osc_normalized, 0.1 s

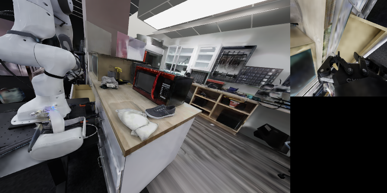R 481 -150 -19, 34 -46 -82, -24 80 -55, 61. Camera -663 -128 317, 69 -62 -36, -60 -78 19

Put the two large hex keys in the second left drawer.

[-0.026, -0.090, 0.077, 0.018, 0.005, -0.025, -0.41]
